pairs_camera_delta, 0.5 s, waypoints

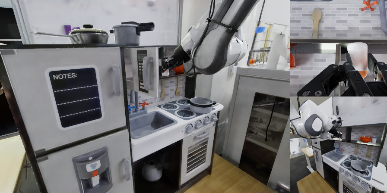R 102 -130 674, -40 33 85, -85 21 -48, 32. Camera 342, -4 -95 -30

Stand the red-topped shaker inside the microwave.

position x=-65 y=-5 z=+16 rotation rx=+0.5 ry=-8.6 rz=-0.7 grip=-32
